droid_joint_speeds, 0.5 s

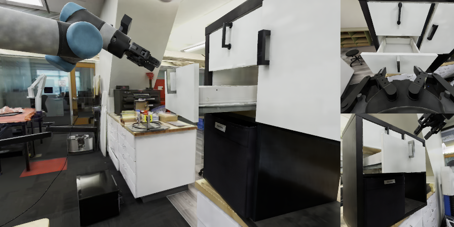R joints -167 -105 106 -150 -114 10, 510 150 552, 85 -22 -48, -22 -97 6, 85. Camera 239 -439 484, 49 86 -14, 87 -49 2

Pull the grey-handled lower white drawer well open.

done
